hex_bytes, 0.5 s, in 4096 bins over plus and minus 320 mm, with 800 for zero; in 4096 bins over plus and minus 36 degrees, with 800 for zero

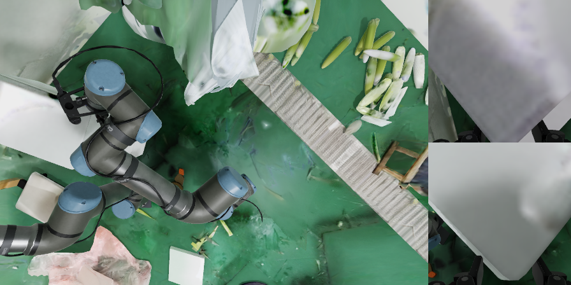R -387 732 27, -53 82 -20, -40 -3 92, 54. L -756 729 -35, 25 94 24, 46 10 -88, 51. Camera 1565, 0 99 -10, 100 0 0

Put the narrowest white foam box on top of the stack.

81880080F80D8007F27D17DB80B7F28217F47E3885
